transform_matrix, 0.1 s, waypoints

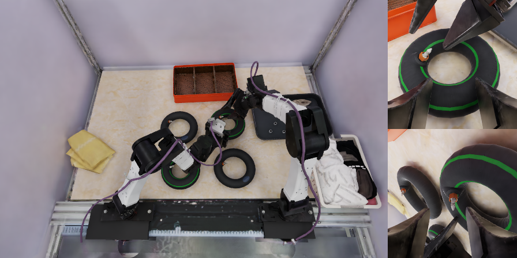R 418 -97 85, 36 56 -75, -33 -67 -66, 47. L 345 -80 62, 83 -55 -10, -55 -84 1, 56. Camera -160 10 979, 48 4 -88, 1 -100 -4
right matrix: 0.872 -0.334 0.358 0.418 -0.487 -0.671 0.559 -0.097 0.053 -0.662 -0.748 0.085; gripper: 0.047
left matrix: 0.093 -0.548 0.831 0.345 -0.049 -0.836 -0.546 -0.080 0.994 0.009 -0.104 0.062; gripper: 0.056

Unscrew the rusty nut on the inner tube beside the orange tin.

right matrix: 0.833 -0.425 0.354 0.414 -0.553 -0.630 0.545 -0.089 -0.009 -0.650 -0.760 0.067; gripper: 0.046
left matrix: 0.146 -0.541 0.828 0.341 -0.129 -0.841 -0.526 -0.070 0.981 -0.030 -0.193 0.034
